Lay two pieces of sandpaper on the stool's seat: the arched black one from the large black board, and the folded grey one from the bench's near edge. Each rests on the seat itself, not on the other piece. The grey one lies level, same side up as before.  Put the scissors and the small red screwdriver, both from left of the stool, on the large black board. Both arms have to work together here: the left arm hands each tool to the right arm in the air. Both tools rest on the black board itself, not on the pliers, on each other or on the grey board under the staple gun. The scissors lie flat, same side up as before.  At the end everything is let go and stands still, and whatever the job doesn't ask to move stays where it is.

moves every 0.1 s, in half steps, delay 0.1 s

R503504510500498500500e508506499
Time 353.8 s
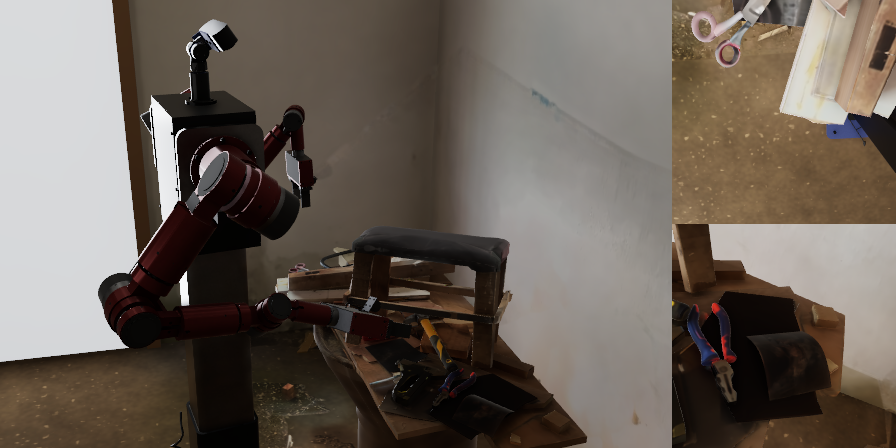C520 R535681595586535537547473416077e412651543 L475679801505600501533499406078e430659787

R512518534503494502500e530524493
R525534561504488505500e562544486
R535548580498480506500e590558482
R544558589494476505500e616560481
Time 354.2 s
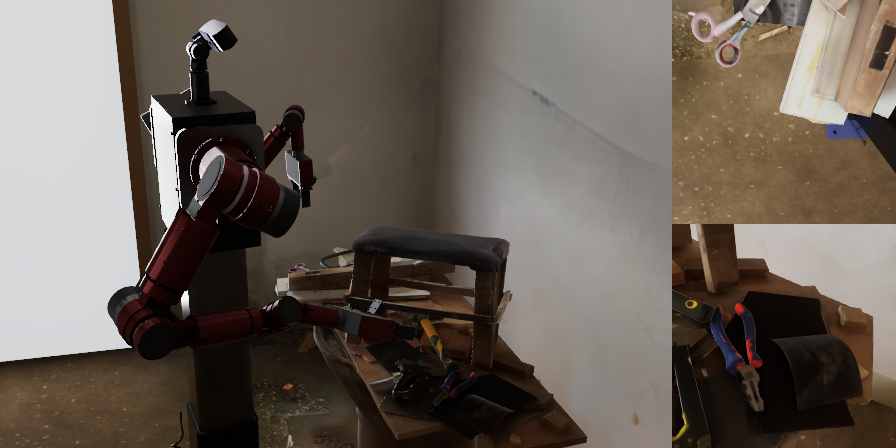C520 R538688604582538543553476419077e421657541 L475679801505600501533499406078e430659787

R554566582486478505500e636554481
R565572560476480505500e646542483
R579570531470484503500e649526486
R593564499466492502500e644508487
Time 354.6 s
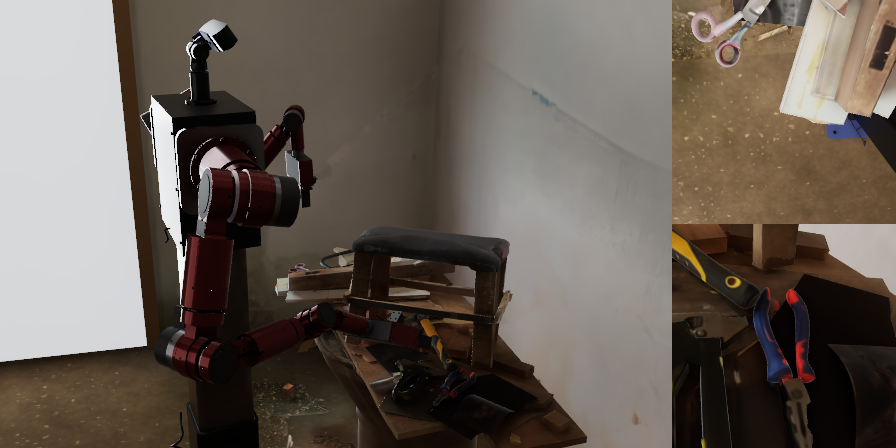C520 R552707619571551548568469433077e452667537 L475679801505600501533499406078e430659787

R599550471464498498500e629494490
R593532454468502496500e604484490
R577520453474504498500e578484493
R549506467484502498500e545488496
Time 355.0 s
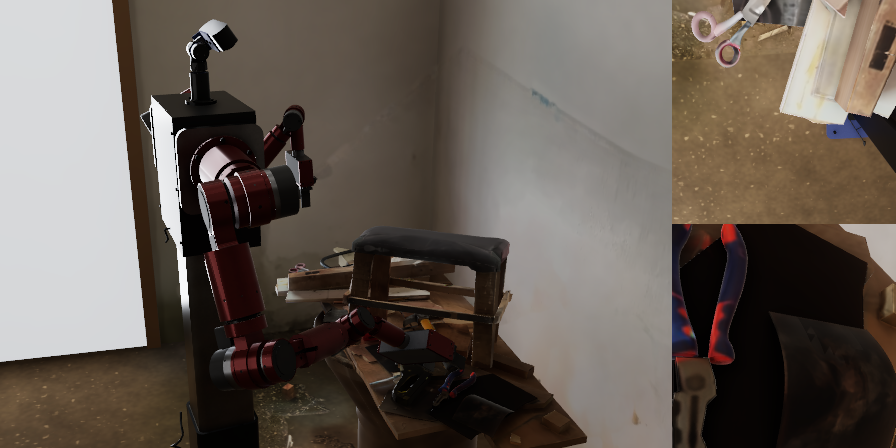C520 R570716611571562534567454442078e474666535 L475679801505600501533499406078e430659787

R519498487e514494498
R504498498
hold
hold
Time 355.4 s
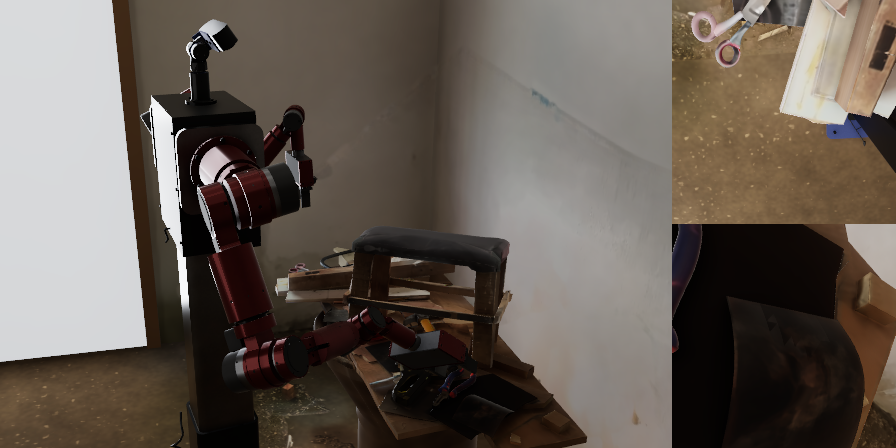C520 R572716609572562532567453443077e478665535 L475679801505600501533499406078e430659787

hold
L500504500500502500500e497502500
L503512500497508498500e492504501
L504526498492514497500e483510503
L505538496490520497500e476514505
L505548496489526494500e468516506
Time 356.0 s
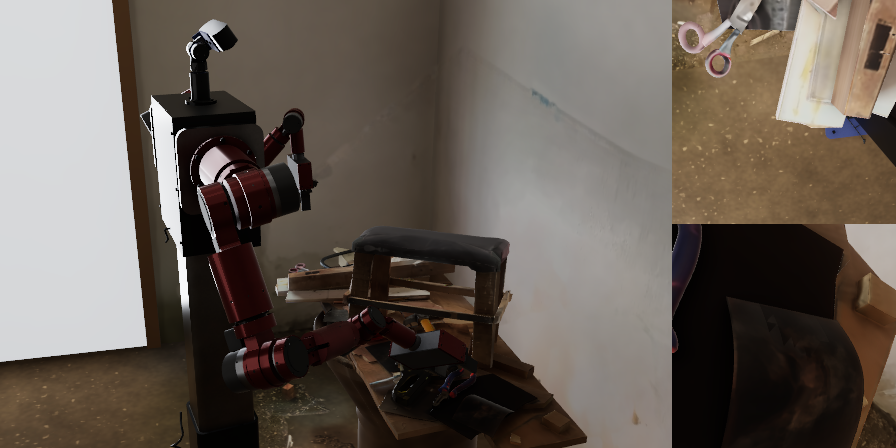C520 R572716609572562532567452443077e478665535 L477684800508600495523493403078e426661788

L504556498487528491500e461520506
L502562497486530489500e455522507
L501566496485530487500e451520506
L498566499486530482500e446520505
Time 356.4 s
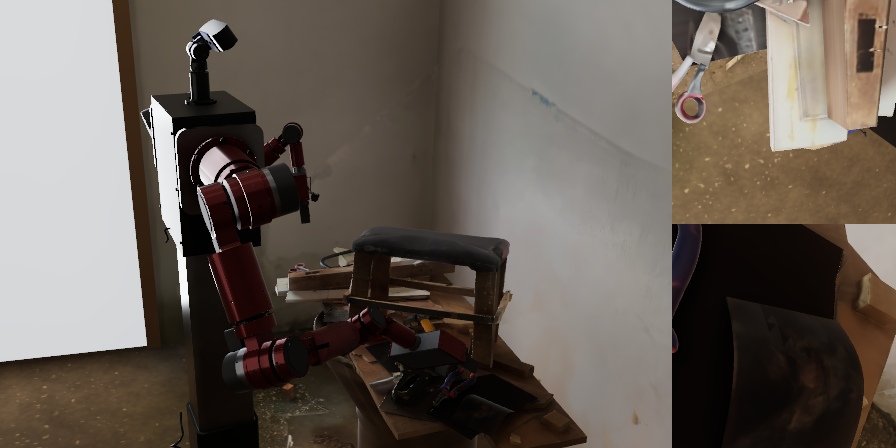C520 R573716609572562532567452443077e478665535 L479695799514598483501483401078e419665789

L496566502485528479500e442520507
L494564505488526476500e441516506
L491560513492524474500e439514505
L489554519495520474500e441510506
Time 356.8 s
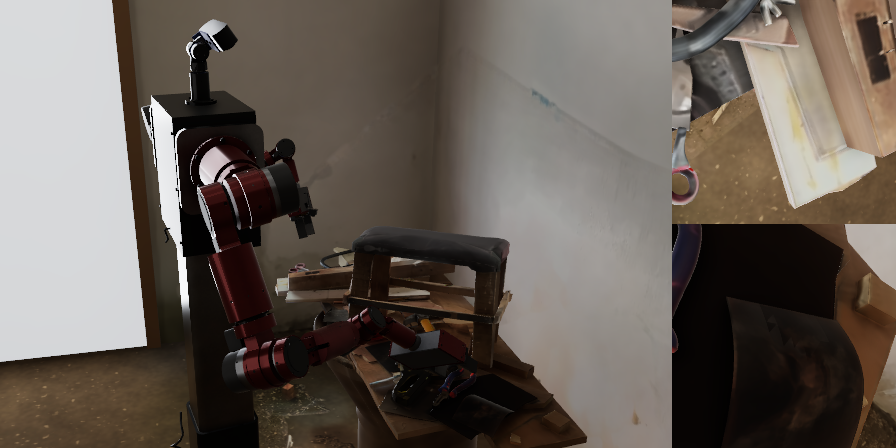C520 R573716609572562532567452443077e478665535 L479710800529590468471476407078e405669790

L488548526497514473500e442508505
L487544531502510474500e445506504
L484538535505508474500e446504502
L482532539508506476500e450502503
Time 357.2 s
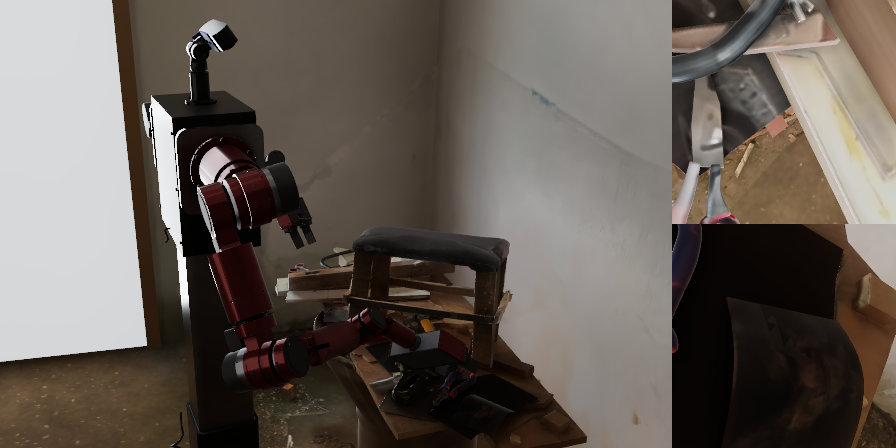C520 R572716609572562532567452443077e478665535 L478719806545582465458485411078e393671791

L482528541510504480500e458500504
L483522537509502484500e465498504
L483516533507500488500e470498503
L487512525507500490500e479498502
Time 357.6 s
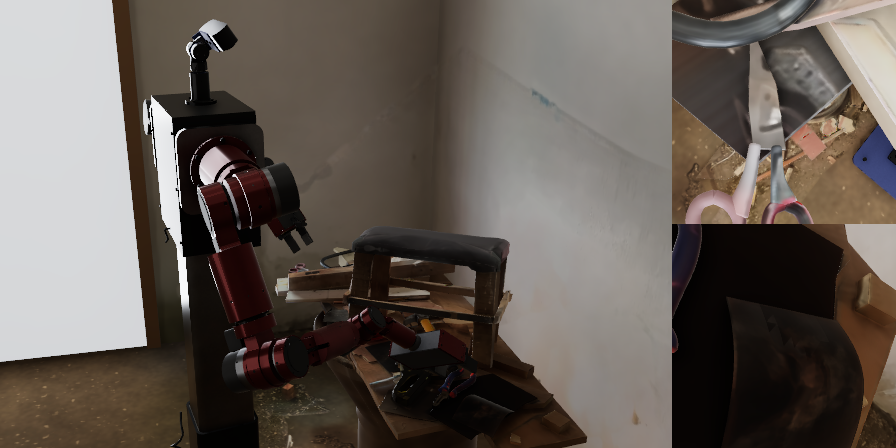C520 R572716609572562532567452443077e478665535 L475723814556577470455497411078e386670791

L494506515504500495500e487498501
L496502505e497500500
hold
hold
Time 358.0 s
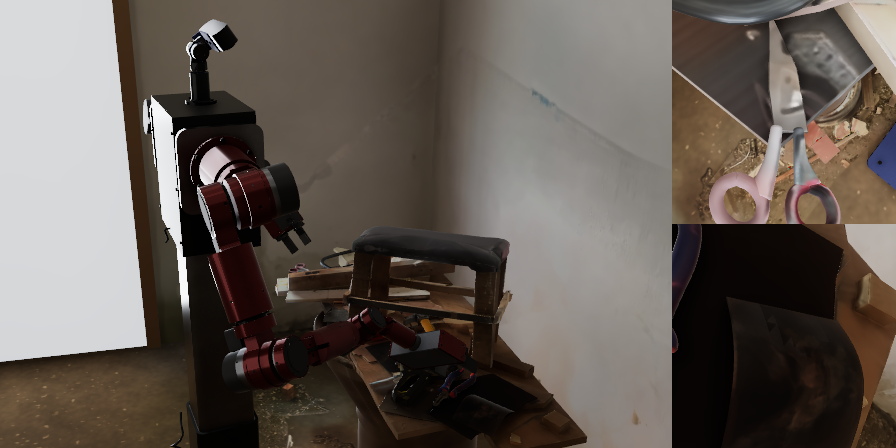C520 R572716609572562532567452443077e478665535 L474724816557576471455500411078e384670792

hold
hold
R504510501500500500491 L501510498500500500491
R506520502500500500491 L504522498502500501491
R506522502500500500483 L505524496500500500483
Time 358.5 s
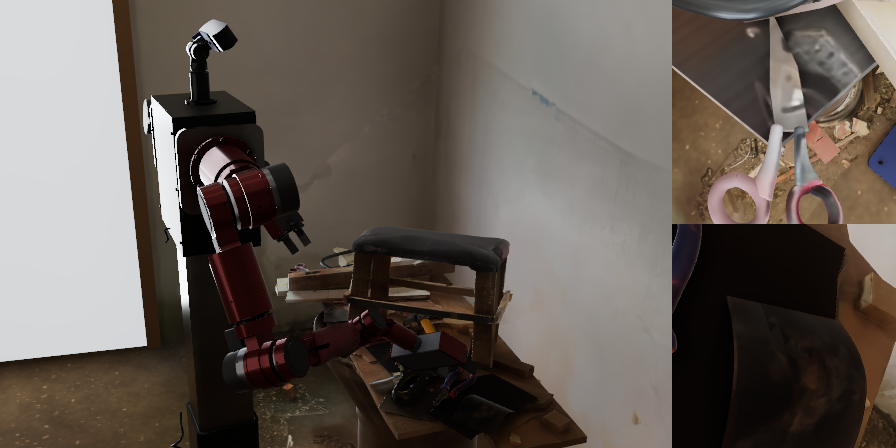C520 R573718610572562532567452443070e479665535 L474726816557577471455500411071e384670791

R509520502500500500483e526488495 L505524496500500500483
R509520502500502500483e530486493 L504524498500500500483
R511520498497500500483 L504524495500500500483
R509522502499500502489 L505524496500500500490
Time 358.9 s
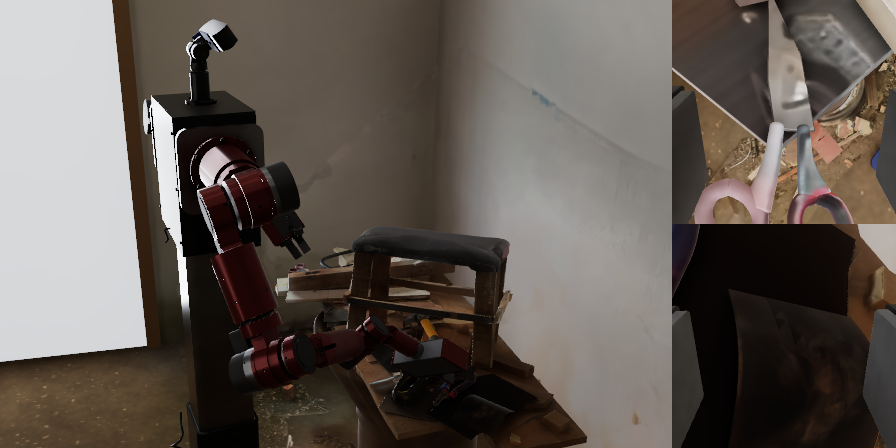C520 R575723610571562532567453443041e482665536 L475732815557577472455500411043e385671791

R509520502500500500495 L505524496
R508520503 L504524498
R509522502 L505524496
R507520500 L505522496
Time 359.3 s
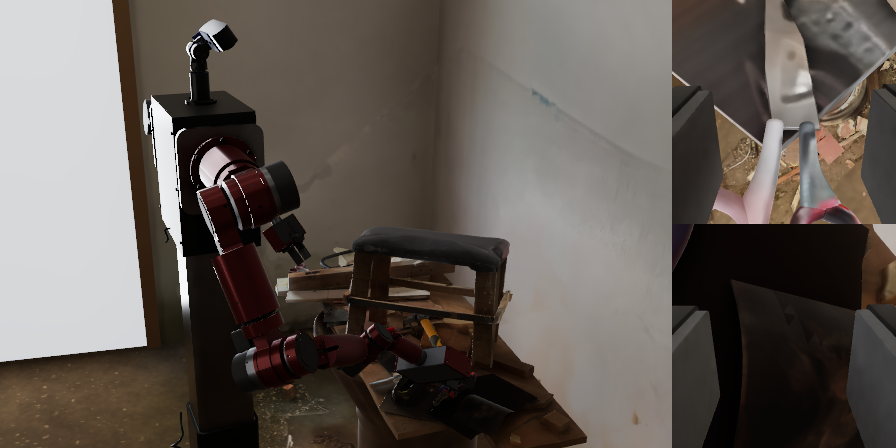C520 R577728610571562532567452443037e482666538 L476737815557577471455500411039e387671790

R507518500 L505520496
R507518500 L504516498
R508518499 L502512497
R507516498e508500503 L502512497
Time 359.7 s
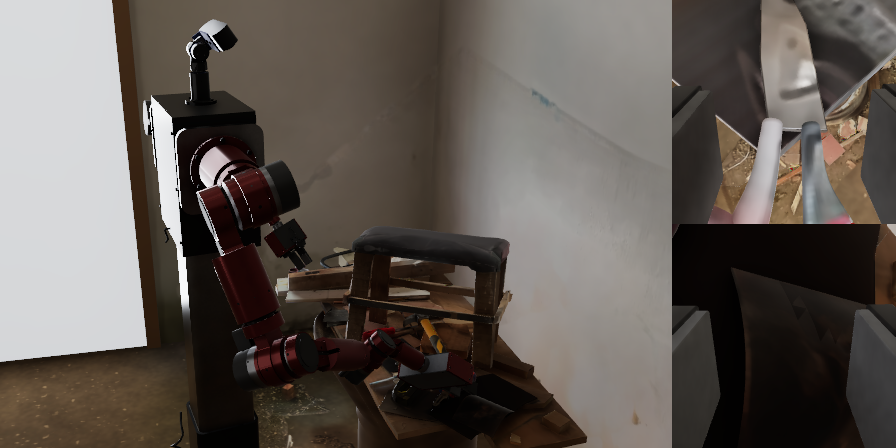C520 R578732610571562532567453443037e483667541 L477741814557577471455500411039e389671790

R505512496e508498503 L504512498
R508512493 L504510498
R508514496 L504510498
R508512496 L504512498
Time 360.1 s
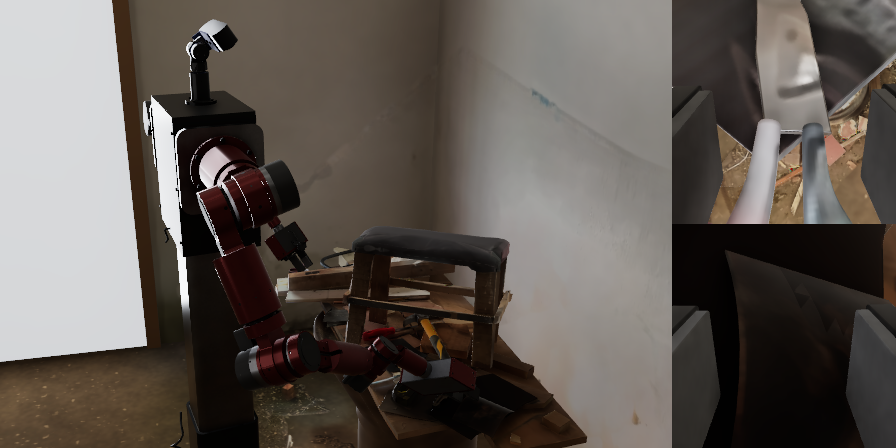C520 R580735610571562532567452443037e483667542 L477743814557577471455500411039e390671790

R506512495 L504512498
R502506497500500500491 L501506498500500500491
R500502500500500500491 L501502498500500500491
R500500500500500500483 L500500500500500500483
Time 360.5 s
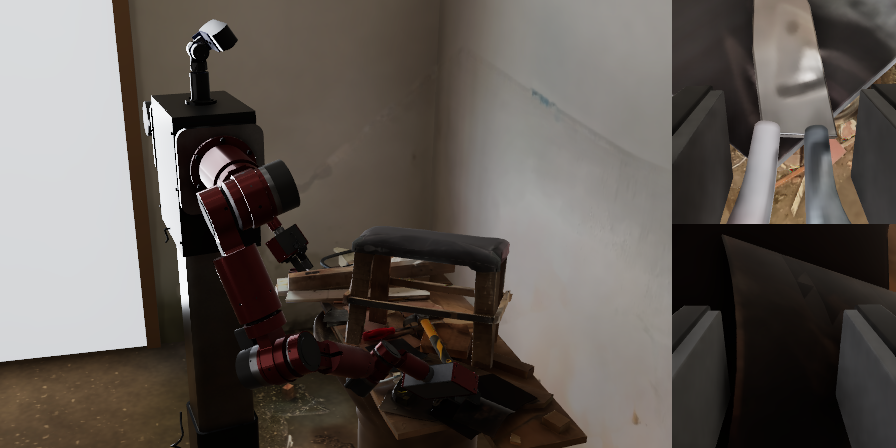C520 R580736609571562532567452443029e483667543 L478745814557577471455500411032e391671790

R501500498500500500483 L500500500500500500483
R501500498500500500487 L500500500501500498484
R500500500500500500489 L500500500500500500491
R500500500500500500490 L500500500500500500491
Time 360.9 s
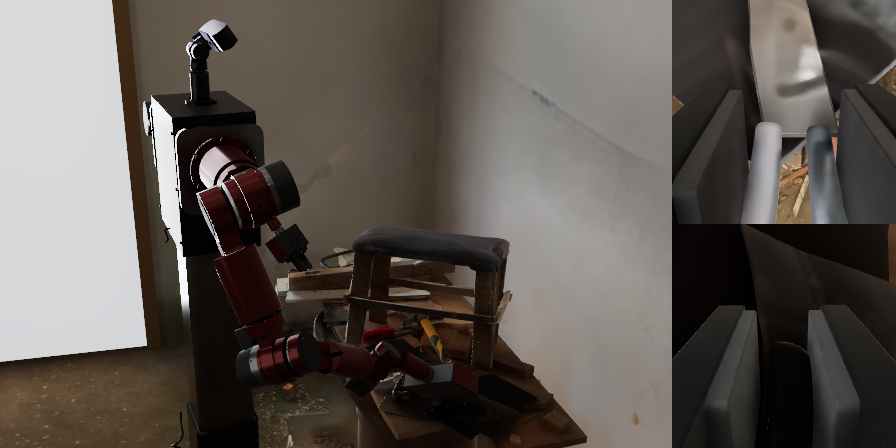C520 R580736609571562532567452443013e483667543 L478745814558577472455501411024e391671790

R500500500500500500494 L502500501500500500491
R500500500500500500494
R500500500500500500494
hold
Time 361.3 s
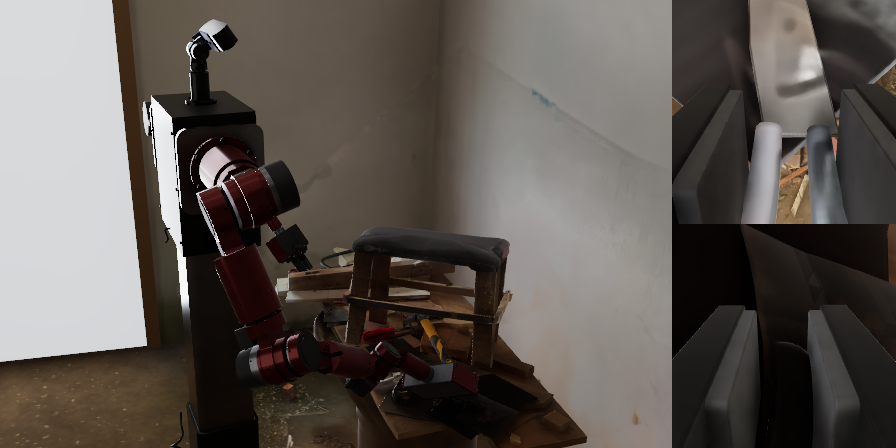C520 R580736609571562532567452443013e484667542 L478745814557577471455501411024e391671790

R500490500
R500478500
R500472500 L496498499500516500490
R501472498 L493498500500530500490
R501474498 L489496502500528500490
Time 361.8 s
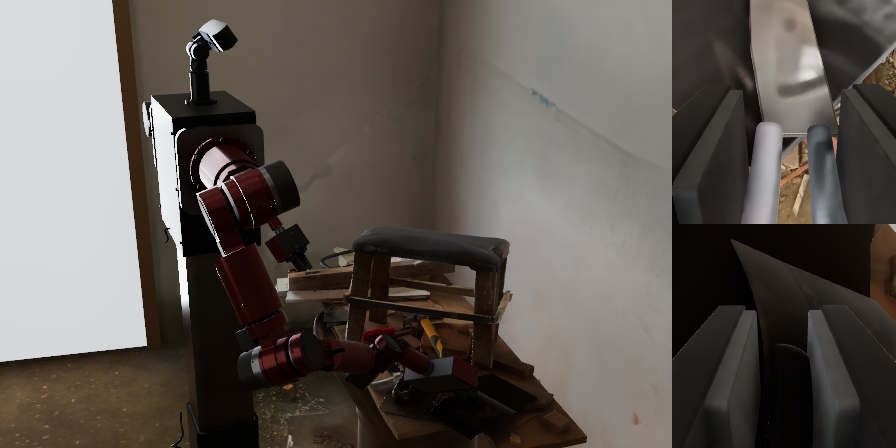C520 R580731609571563532567453443013e485665540 L477745813554576465445501417024e392669794

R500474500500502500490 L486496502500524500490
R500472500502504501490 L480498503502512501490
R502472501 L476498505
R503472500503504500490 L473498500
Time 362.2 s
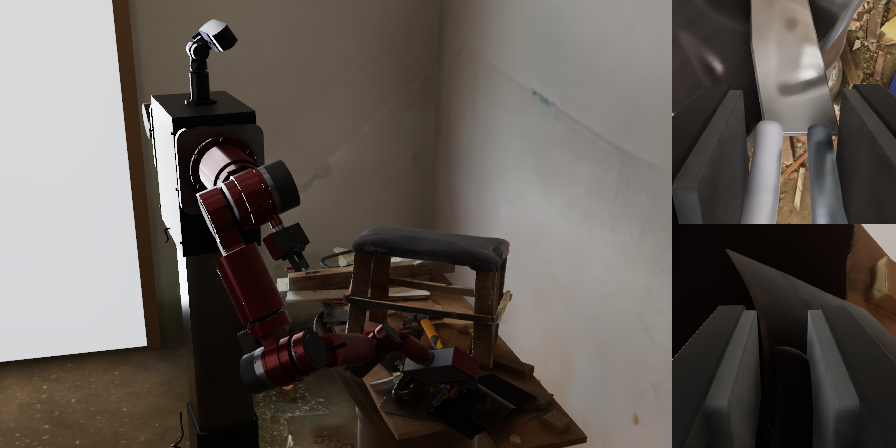C520 R580725609571563531566454441013e486664537 L473744813550577460436501423024e393667798

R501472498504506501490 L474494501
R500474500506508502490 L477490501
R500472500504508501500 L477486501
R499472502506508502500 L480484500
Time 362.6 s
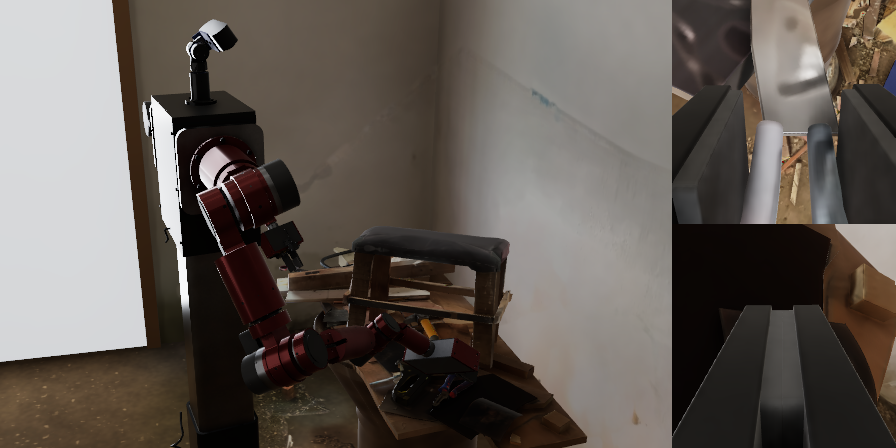C520 R580719609573562529563456436000e487663536 L468742813550577460436501423025e388668797

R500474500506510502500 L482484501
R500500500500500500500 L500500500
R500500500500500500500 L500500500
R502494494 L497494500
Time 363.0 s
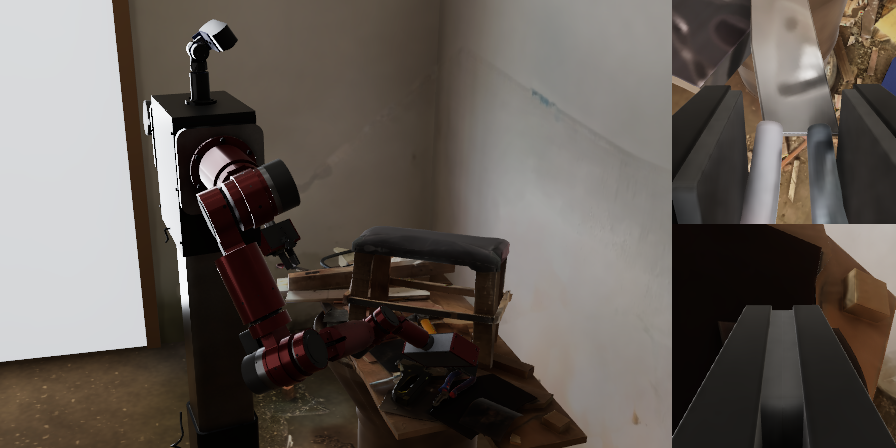C520 R580717609573562528562458434000e487663536 L467740814549577460436500423025e386668797

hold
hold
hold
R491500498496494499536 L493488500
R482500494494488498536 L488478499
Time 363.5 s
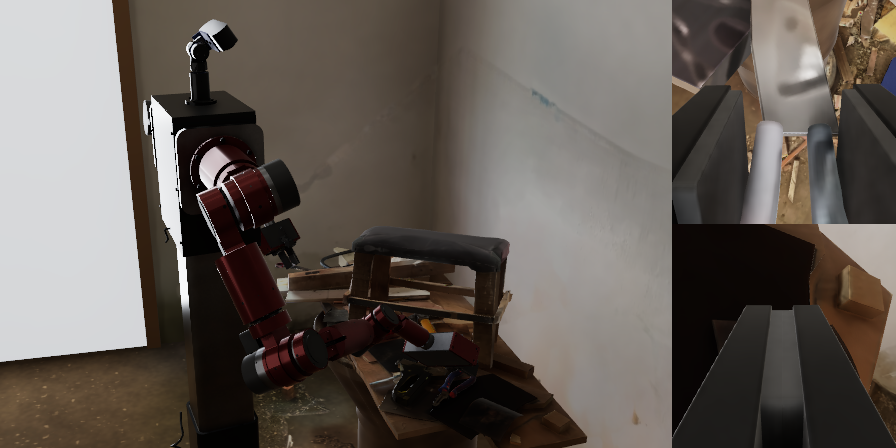C520 R580716609573562528562457435014e486663535 L466739814550577459436501423025e385668797

R488502493496492499521 L490488500
R489504492493494500500 L494486501
R485502494492490497500 L496480499
R489502494496492499500 L497486500
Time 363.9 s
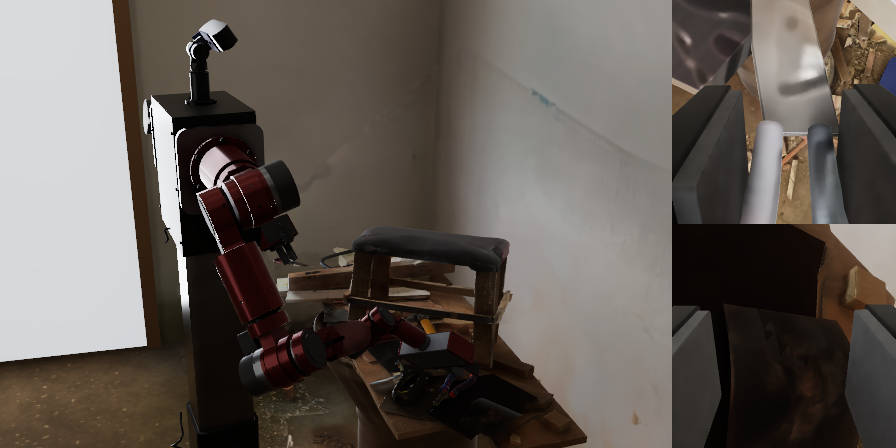C520 R577716607572563531566453441036e486661532 L464735813550577460436501423025e382668797

R495502496e511488488 L497488500
Re512490494 L497484500
L499484502
L500486500
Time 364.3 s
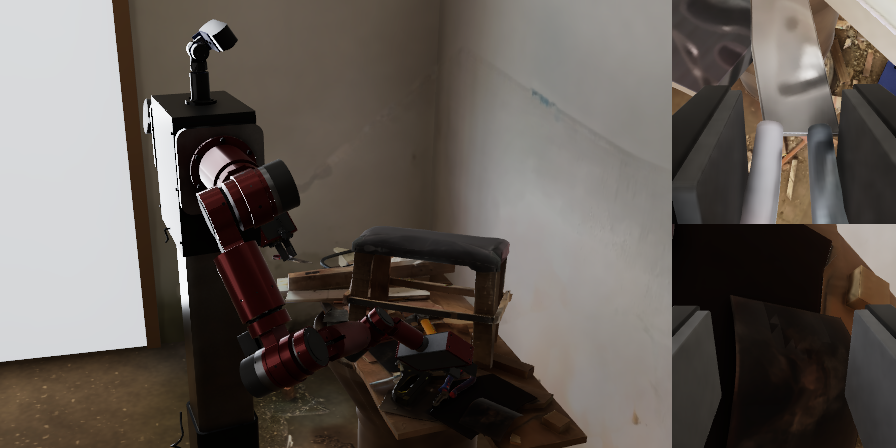C520 R576716607571563531567453442036e487659530 L464732814549577460436501423025e381667797

L500486500
L497488500
L497490500
L500494500
